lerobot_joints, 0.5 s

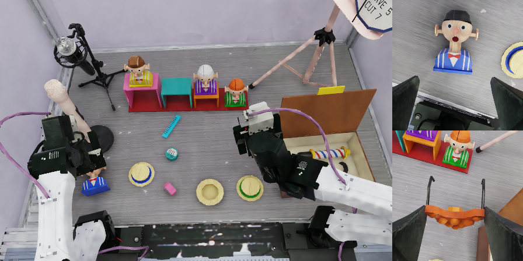R joints 58 58 37 -4 46 9, 255 -121 201, 94 15 -30, 21 -96 17, 68. L joints 13 47 46 -57 -5 -6, 178 358 150, 47 22 -86, 36 -93 -4, 86. Camera -167 13 957, 49 3 -87, -2 -100 -4
{"right_j1.pos": 57.8, "right_j2.pos": 58.1, "right_j3.pos": 36.7, "right_j4.pos": -4.3, "right_j5.pos": 45.6, "right_j6.pos": 8.8, "right_grip.pos": 78, "left_j1.pos": 13.0, "left_j2.pos": 47.3, "left_j3.pos": 46.0, "left_j4.pos": -57.3, "left_j5.pos": -5.3, "left_j6.pos": -5.9, "left_grip.pos": 99}

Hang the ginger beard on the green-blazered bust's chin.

{"right_j1.pos": 50.6, "right_j2.pos": 71.6, "right_j3.pos": 30.8, "right_j4.pos": 26.2, "right_j5.pos": 38.0, "right_j6.pos": 3.2, "right_grip.pos": 31, "left_j1.pos": 22.3, "left_j2.pos": 45.8, "left_j3.pos": 33.8, "left_j4.pos": -49.2, "left_j5.pos": 4.3, "left_j6.pos": 6.2, "left_grip.pos": 100}
